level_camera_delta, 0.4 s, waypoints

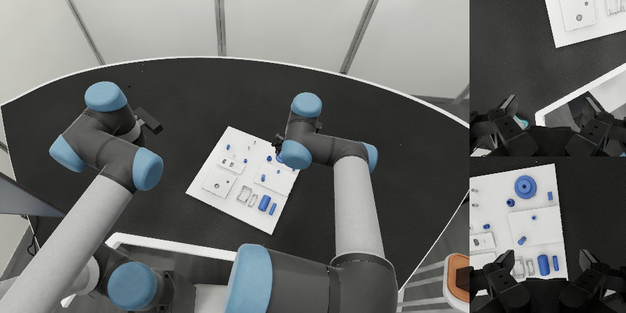R 180 835 490, 0 100 1, 82 1 -58, 85. L -286 724 417, 0 100 0, 74 0 -68, 85. Camera 1051, -1 86 52, 100 2 0

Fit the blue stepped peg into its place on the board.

R432623520498485500500 L500500500
